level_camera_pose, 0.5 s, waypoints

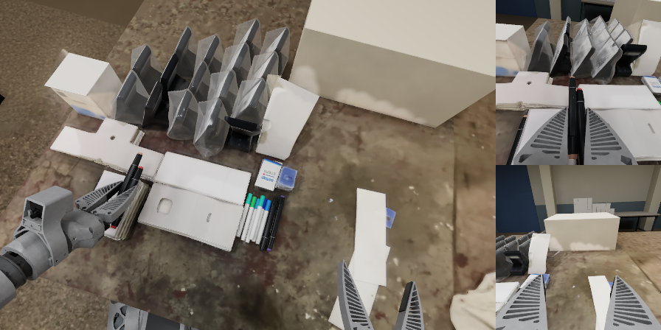R 257 485 -37, 25 37 90, 96 5 -28, 119. L -267 591 150, 30 67 68, 94 -8 -33, 30. Camera 710, 4 94 34, 100 -5 0
R564621241525537590596505472119 L433648287530567568594492467030

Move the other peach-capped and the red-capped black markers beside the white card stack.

L393652286531567568594490467023
